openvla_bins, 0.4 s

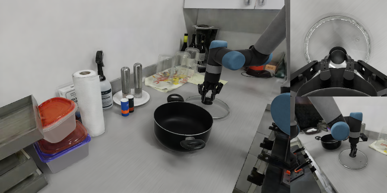R 344 9 960, -1 88 47, 98 -8 17, 43. Camera 516, 1 -88 -47

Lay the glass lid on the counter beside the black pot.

128 122 125 128 128 128 255
